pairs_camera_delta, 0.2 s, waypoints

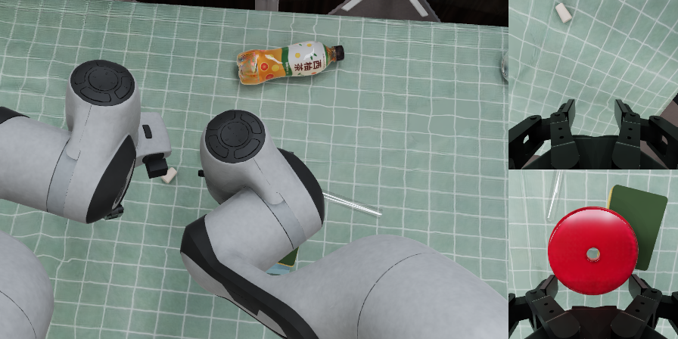R -26 58 984, -1 30 96, -7 95 -30, 82. L -238 38 946, -22 41 88, 32 89 -33, 47. Camera 1088, 0 -28 -96

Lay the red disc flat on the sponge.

R: position x=+17 y=+39 z=-12 rotation rx=+0.9 ry=+0.9 rz=-0.4 grip=-11 | L: position x=+22 y=-19 z=+33 rotation rx=-2.0 ry=-7.6 rz=-6.5
